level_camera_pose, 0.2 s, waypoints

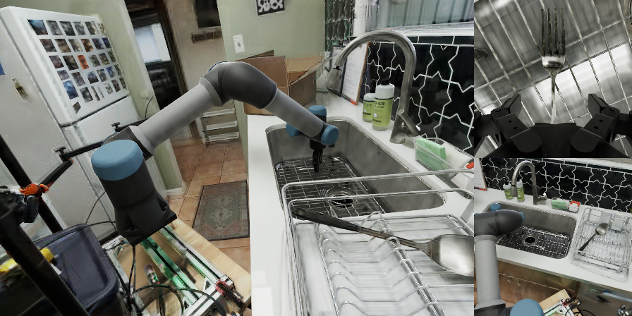R 302 623 1012, 0 100 0, -44 0 -90, 84. Camera 429, -8 45 89, 99 17 0
R576656503500600500456500410084

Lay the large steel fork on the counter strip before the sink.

R576656503500600500456500410042
